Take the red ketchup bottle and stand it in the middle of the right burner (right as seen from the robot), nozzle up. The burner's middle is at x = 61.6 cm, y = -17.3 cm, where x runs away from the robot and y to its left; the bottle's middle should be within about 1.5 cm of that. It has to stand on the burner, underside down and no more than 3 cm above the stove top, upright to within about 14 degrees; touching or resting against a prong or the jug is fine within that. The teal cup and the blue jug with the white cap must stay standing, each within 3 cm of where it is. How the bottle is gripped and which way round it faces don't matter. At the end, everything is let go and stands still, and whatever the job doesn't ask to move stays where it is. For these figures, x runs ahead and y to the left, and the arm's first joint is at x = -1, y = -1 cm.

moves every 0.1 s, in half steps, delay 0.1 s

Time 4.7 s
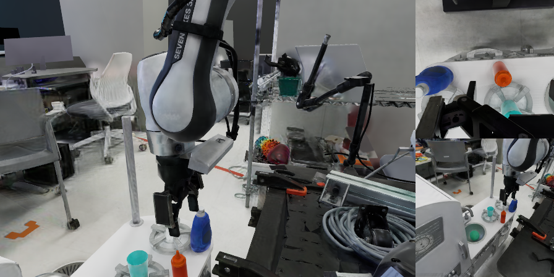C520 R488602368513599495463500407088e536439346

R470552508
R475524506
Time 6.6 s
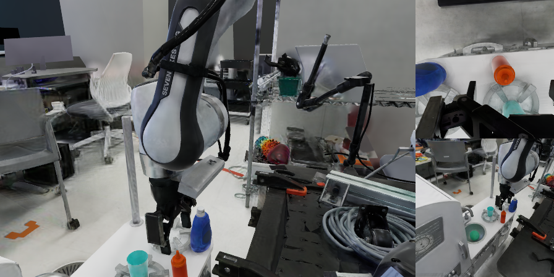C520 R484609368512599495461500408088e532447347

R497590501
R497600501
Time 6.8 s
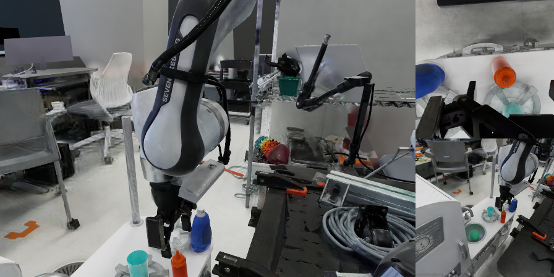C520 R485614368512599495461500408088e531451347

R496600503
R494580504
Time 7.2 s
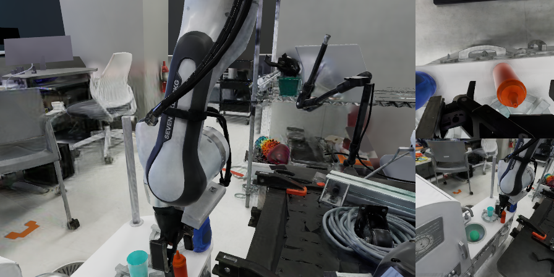C520 R485627368512599495461500408088e528462348

R489516504
R492506503
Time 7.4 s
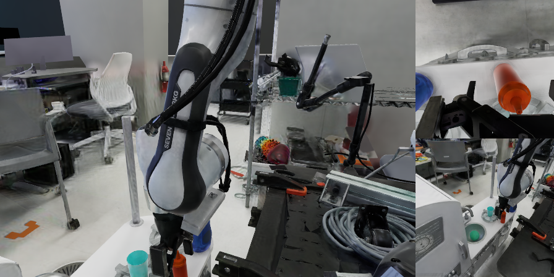C520 R485629368512599495461500408088e527464348

R495500502
hold
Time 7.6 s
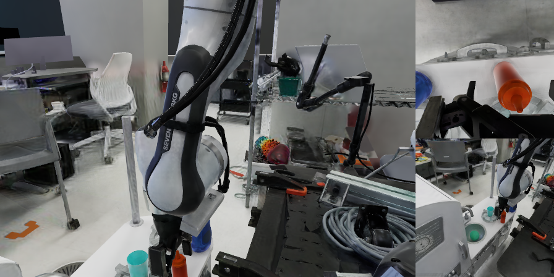C520 R484629368512599495461500408088e527464348

hold
hold
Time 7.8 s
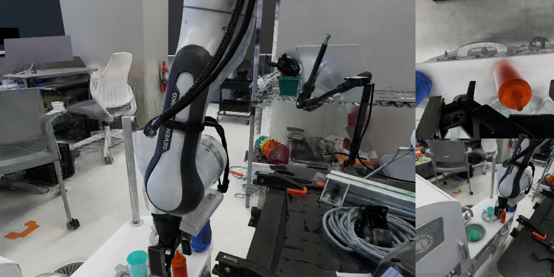C520 R484628369512599495461500408088e527464348

hold
R503502499500500500460
R503500499500500500460
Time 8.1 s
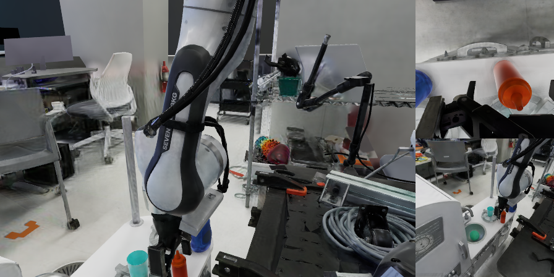C520 R484628369512599495461500408085e527464348

R501500498500500500460
R500500500500500500460
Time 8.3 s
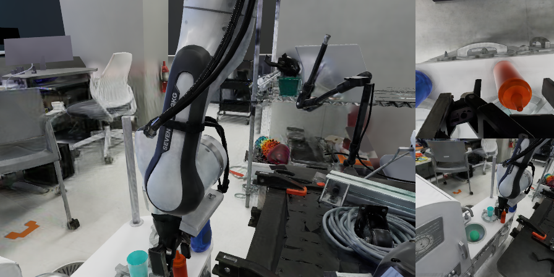C520 R484629369512599495461500408065e527464348

R500500500500500500460
R500500500500500500460
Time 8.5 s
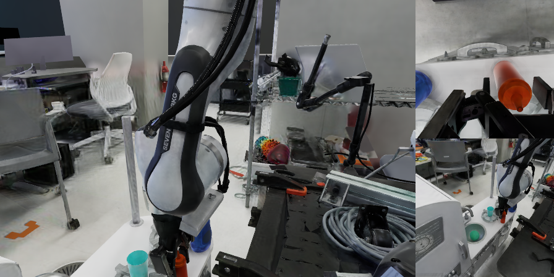C520 R484629369512599495461500408042e527464348

R500500500500500500460
R500500500500500500463
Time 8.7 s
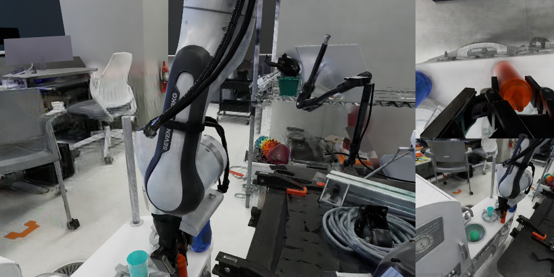C520 R484629369512599495461500408033e527464348

R500500500500500500467
R500500500500500500467
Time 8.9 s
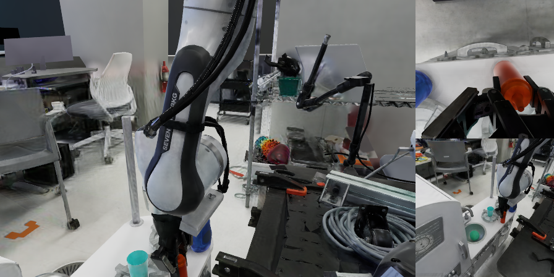C520 R484629369512599495461500408033e527464348

R500500500500500500467
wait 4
R500484500
R500468500
R499428506
R499388511
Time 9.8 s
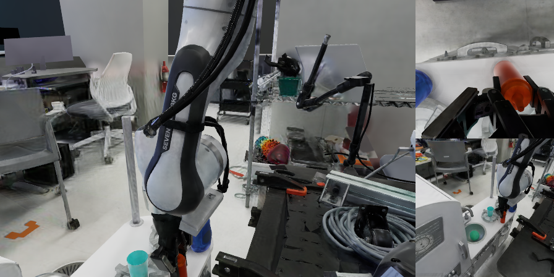C520 R482626369511599496461500408033e528462348

R494370550
R493364588
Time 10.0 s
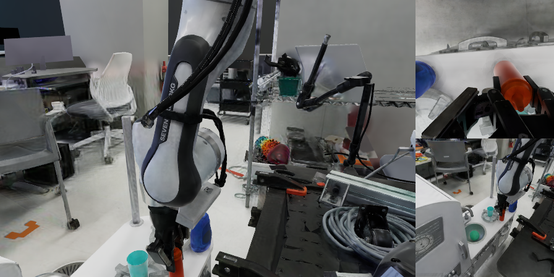C520 R480618373510599497460501408033e529457348

R490396628
R487430653495498496490
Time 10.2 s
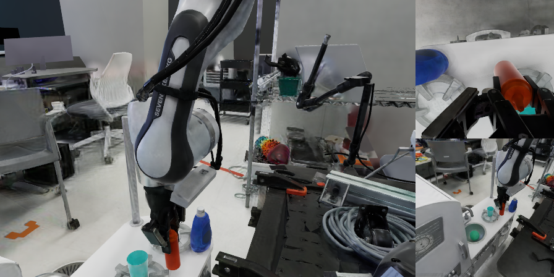C520 R478612379510599497459502409033e531454350

R480478663495496497490
R472516664495494497490
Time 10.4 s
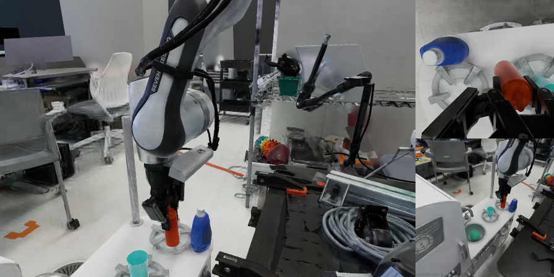C520 R477607395510599497458501409033e534454356

R470552636496494498490
R469578611496494498490
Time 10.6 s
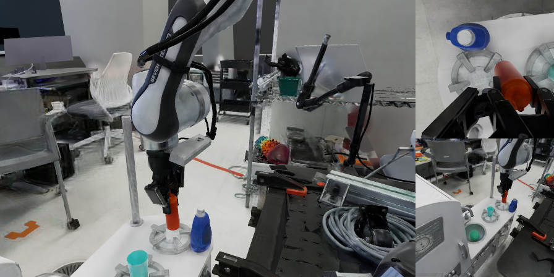C520 R476607404510599497458501409033e535458359

R475584570496494498490
R480576541496494498490
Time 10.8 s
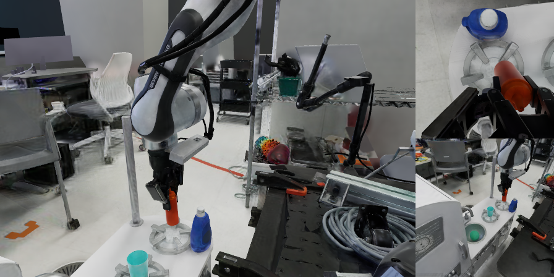C520 R474615410511599496458501409033e535467362

R485550522496494498490
R489526513496494498490
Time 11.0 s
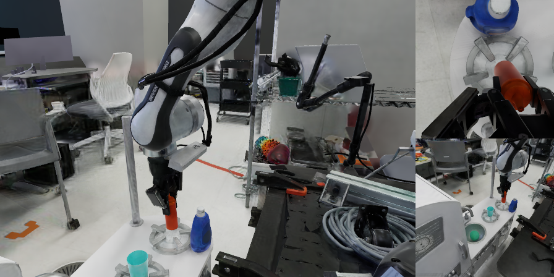C520 R473619411511599496459501409033e535472362

R493506510496494498490
R496496509496494498490
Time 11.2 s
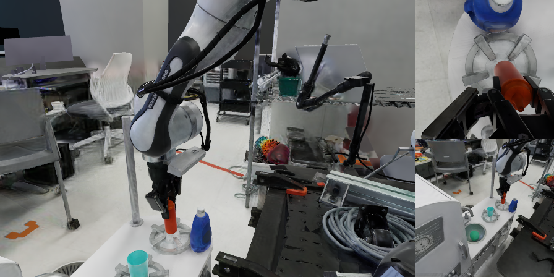C520 R473620412511599497459501409033e534474363

R499494506496494498490
R502496505
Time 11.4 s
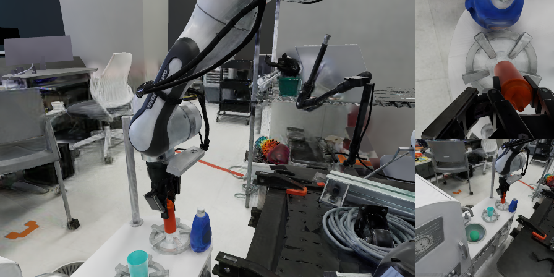C520 R472620412511599496460501408033e535475363

R504500502
R504502500
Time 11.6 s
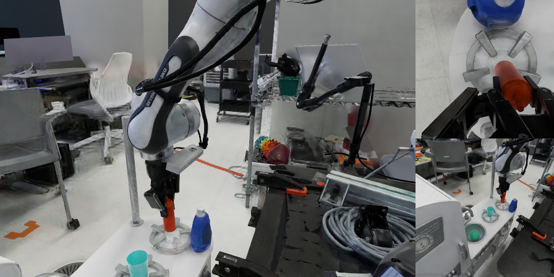C520 R472619412511599496461501408033e535475363

R503504499
hold
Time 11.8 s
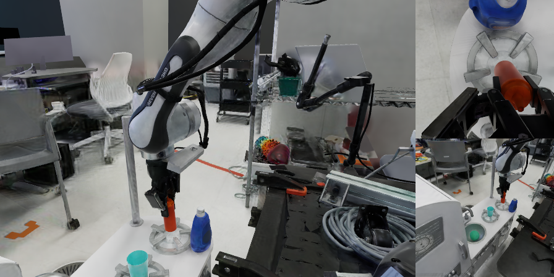C520 R472619413511599495461500408033e535475363

hold
hold
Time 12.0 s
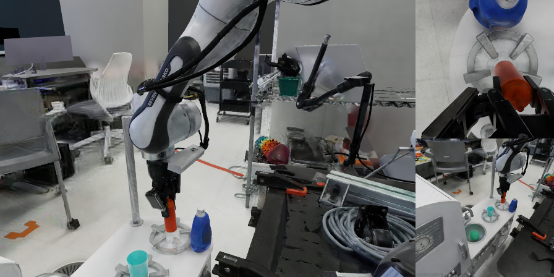C520 R472620412511599495461500408033e535475364

hold
hold
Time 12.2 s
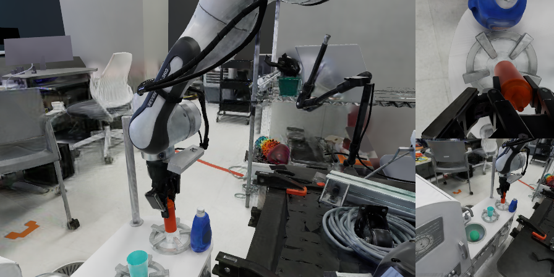C520 R472620412511599495461500408033e535475364

hold
R501510503
R501522503
R501528503
R501532503
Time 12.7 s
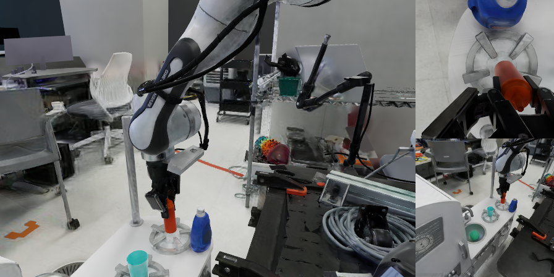C520 R472621412512599495461500408033e535476364

R500528504
R498524504
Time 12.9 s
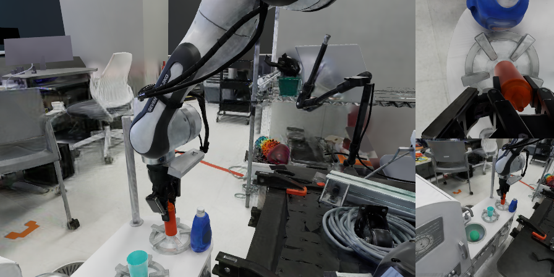C520 R473624412512599495461500408033e535479364

R497516505
R497510505
